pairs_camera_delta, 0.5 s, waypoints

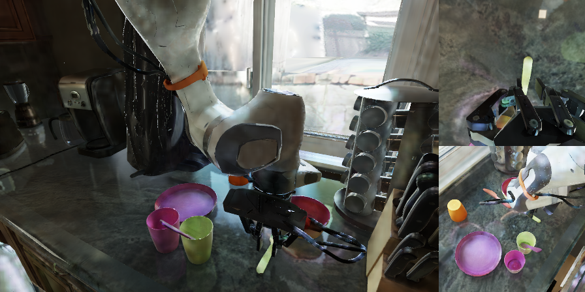R 106 225 518, 2 93 38, -88 -17 45, 31. Camera 457, -4 -91 -41

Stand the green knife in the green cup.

position x=+1 y=+21 z=+9 rotation rx=+1.4 ry=+0.1 rz=-1.1 grip=+1
